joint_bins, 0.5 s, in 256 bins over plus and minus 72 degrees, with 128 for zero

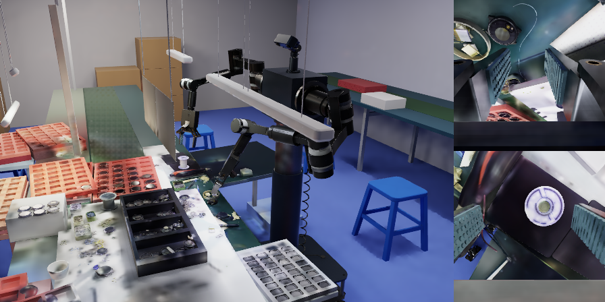R joints -5 6 -106 92 73 -17, 420 -420 142, 17 14 -98, 61 -79 0, 82. L joints 14 53 -106 120 -62 -45, 420 87 100, 38 -27 -88, 50 86 -5, 35. Camera 942 1677 896, -32 -88 -34, -94 34 0

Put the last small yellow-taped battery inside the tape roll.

128 128 128 128 128 128 255 115 112 146 92 113 157 139
